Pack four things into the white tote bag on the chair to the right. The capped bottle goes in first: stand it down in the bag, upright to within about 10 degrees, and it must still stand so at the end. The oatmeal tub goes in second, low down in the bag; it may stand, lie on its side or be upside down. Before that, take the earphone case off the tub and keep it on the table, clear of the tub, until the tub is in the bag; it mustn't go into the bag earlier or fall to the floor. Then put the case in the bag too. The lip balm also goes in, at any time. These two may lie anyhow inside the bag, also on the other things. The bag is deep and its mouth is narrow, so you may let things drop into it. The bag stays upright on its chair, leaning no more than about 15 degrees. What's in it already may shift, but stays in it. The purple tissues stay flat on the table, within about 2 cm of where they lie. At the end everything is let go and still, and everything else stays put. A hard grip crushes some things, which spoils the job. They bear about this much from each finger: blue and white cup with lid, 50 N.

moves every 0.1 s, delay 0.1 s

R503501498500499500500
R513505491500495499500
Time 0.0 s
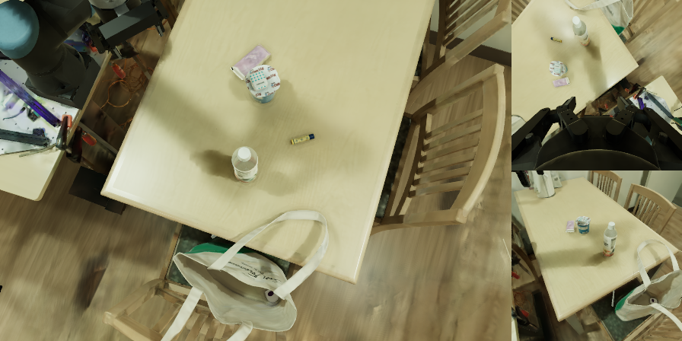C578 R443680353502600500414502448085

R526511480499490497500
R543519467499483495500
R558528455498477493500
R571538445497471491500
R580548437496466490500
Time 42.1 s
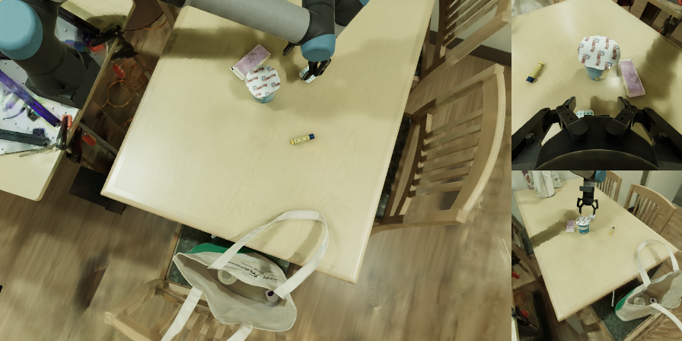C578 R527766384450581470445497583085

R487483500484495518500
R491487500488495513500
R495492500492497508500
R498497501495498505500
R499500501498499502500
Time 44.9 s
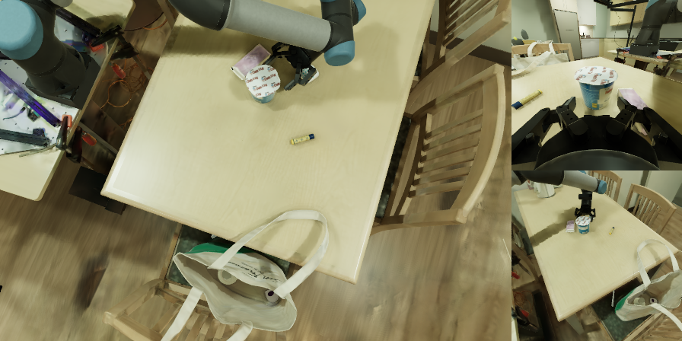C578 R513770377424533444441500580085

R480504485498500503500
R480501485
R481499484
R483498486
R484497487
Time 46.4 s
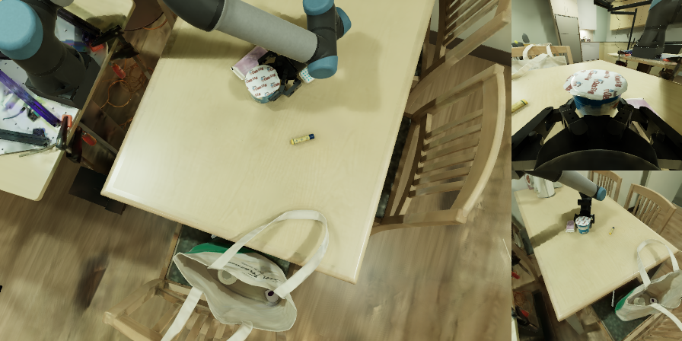C578 R503772370424531443440500580077

R500498499500500500460
R500499500500500500460
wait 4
R500496501
R500491501
R500486501502500498490
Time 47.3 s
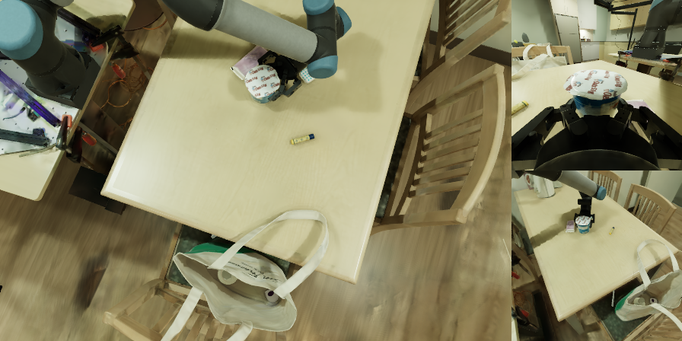C578 R503770370424531443440500580076

R500482501503500495490
R500481501507500491490
R500481501510500487490
R501482500513500483490
R501483501515500480490
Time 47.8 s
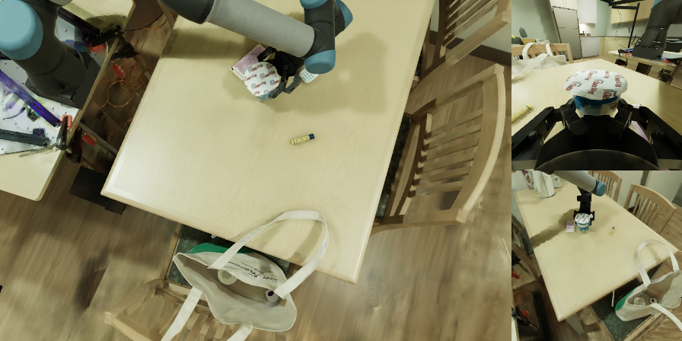C578 R503765370427540445440500580076

R501483501516500478490
R501484501517500477490
R501484501517500476490
R501484501518500476490
R501488501513500482490
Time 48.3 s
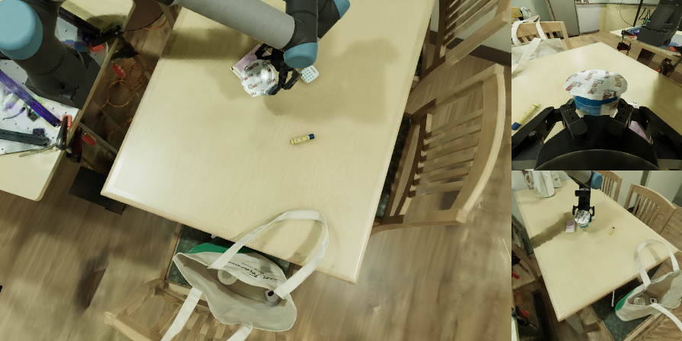C578 R503760370439564454440500580076

R501492501509500488490
R501495500505500493490
R501498500503500496490
hold
hold
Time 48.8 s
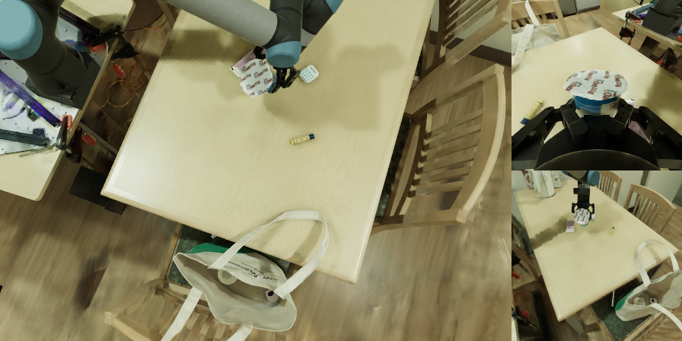C578 R504758370446574460440500580076

hold
hold
R501500498499502499490
R505501489498506497490
R511502476496512493490
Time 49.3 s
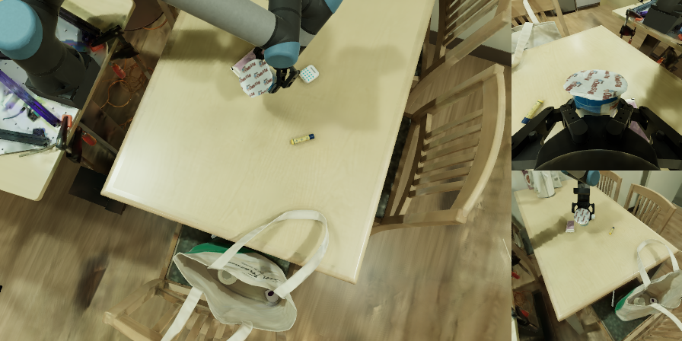C578 R504758370447575460441501581076

R518503459494520488490
R525505440491529482490
R530506421488538478490
R532507403485546474490
R532506385483553471490
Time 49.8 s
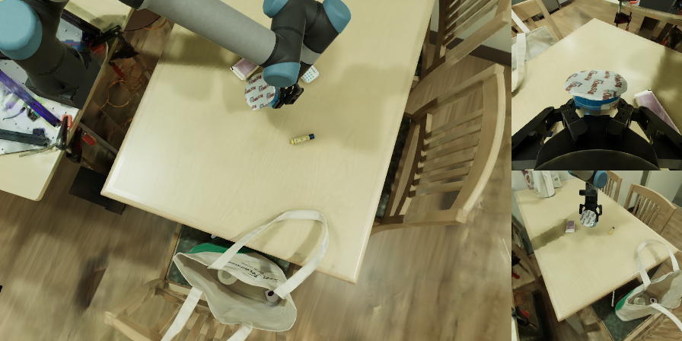C578 R510759354450580468466516593076

R529505368482559468490
R521504394485547475490
R516503383485550474490
R510501371484554474490
R506501396487543479490
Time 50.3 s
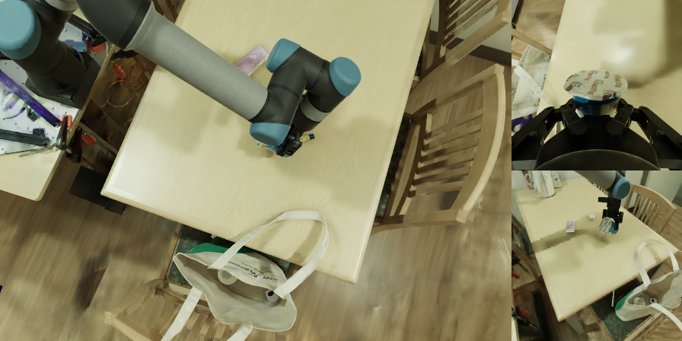C578 R517759320461589478525533591076

R500498379485549477490
R492496367484554475490
R492497392487544480490
R484494378486549478490
R475492370486552477490
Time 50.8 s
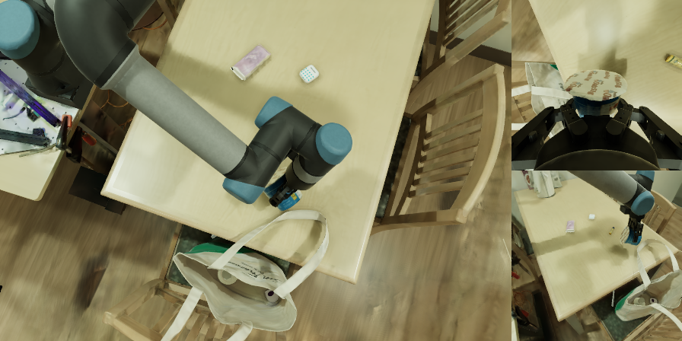C578 R516758284473594481572533561076

R478494396489541482490
R470492387488545480490
R463490384488545480490
R456488380487547479490
R463491405490537484490
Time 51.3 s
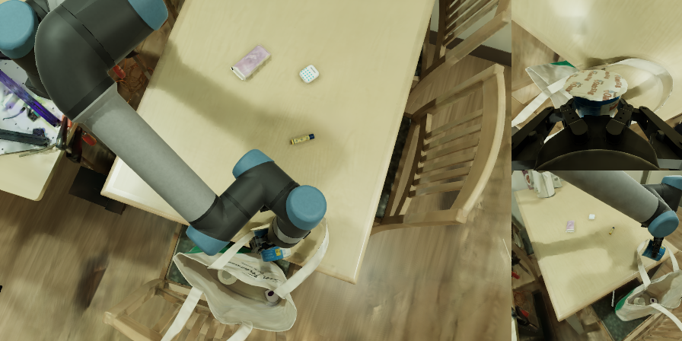C578 R507754250484596478597519516076

R461491411490535485490
R462492422492531486490
R465493431493528488490
R471495445494522490490
R480498463496515494490
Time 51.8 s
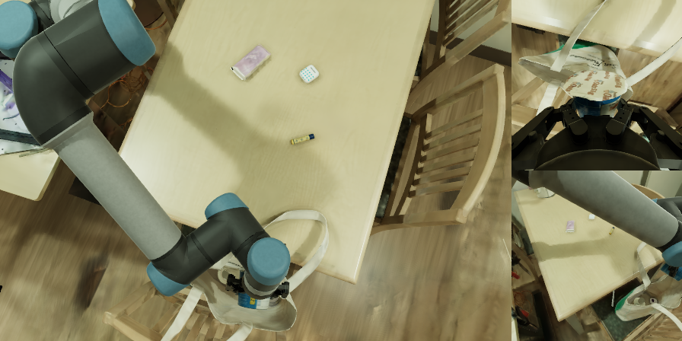C578 R496751225491596473598504481076

R488501478498509496490
R494503489499505498490
R497504494
R499504497
R500504499
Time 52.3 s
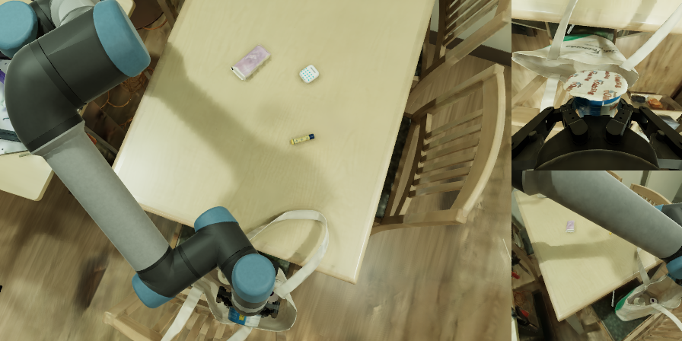C578 R493750220493596472596500474076

R500504499
R501503500
R500502500
hold
hold
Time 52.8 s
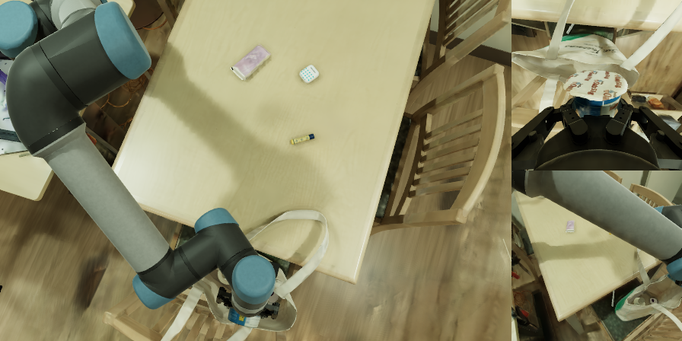C578 R493751219492596472596500473076

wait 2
R500505500
R500511500
R500517499
R500521499
R499524500
R499525500
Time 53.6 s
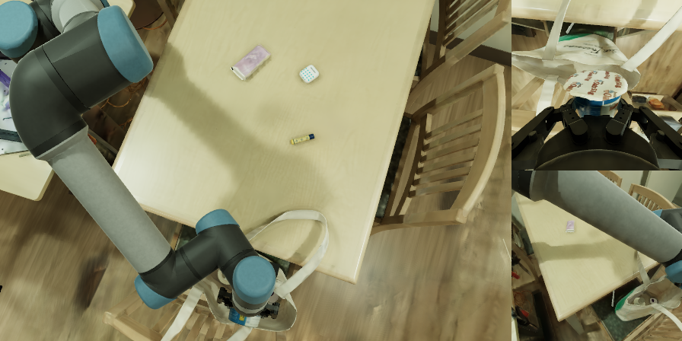C578 R493754219492596472596500473076

R499526500
R499527500
R499527500
R499527500
R498527500
